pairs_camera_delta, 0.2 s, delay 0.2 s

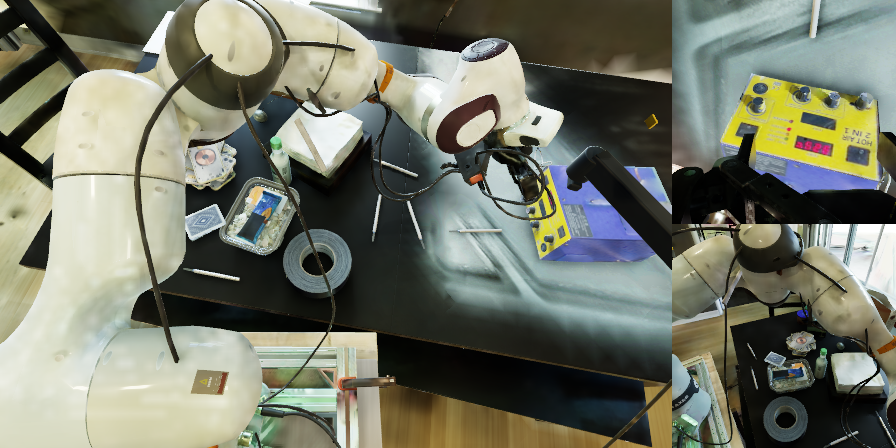R 403 -79 770, 51 55 66, -4 -75 66, 89. Camera 809, 4 -44 -90

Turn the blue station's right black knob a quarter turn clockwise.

position x=+14 y=-10 z=+1 rotation rx=+0.1 ry=+3.3 rz=-1.4
